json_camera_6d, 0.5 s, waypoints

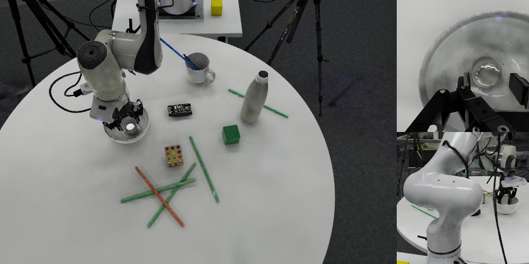R -241 -25 882, 0 45 89, 86 -46 23, 55. Camera 828, -1 -45 -89
{"arm": {"position": [-0.241, -0.025, 0.882], "rotation": [-0.509, -0.768, 0.389, 0.861, -0.455, 0.228], "gripper": 0.055}}

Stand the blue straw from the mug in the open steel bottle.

{"arm": {"position": [-0.241, -0.076, 0.784], "rotation": [-0.509, -0.770, 0.386, 0.861, -0.458, 0.222], "gripper": 0.028}}
